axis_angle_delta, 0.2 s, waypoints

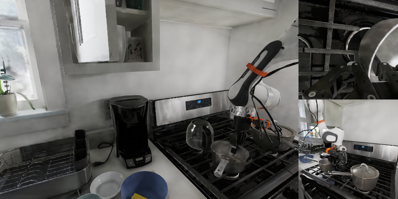R 404 -20 85, -2 22 -98, -12 97 22, 25. Camera 39 643 497, 86 -46 -23, -47 -88 -2

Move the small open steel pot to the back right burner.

position: 0.0 0.0 0.0; gripper: 0.0
